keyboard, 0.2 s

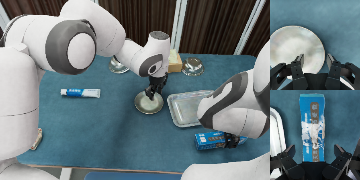R 325 758 389, 1 100 -1, 13 -1 -99, 85. L 87 791 624, 2 100 -4, 69 1 72, 50. Camera 819, -1 77 64, 100 2 0

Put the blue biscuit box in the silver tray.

R> a1 f10 s1 L> a5 r2 s5 x1
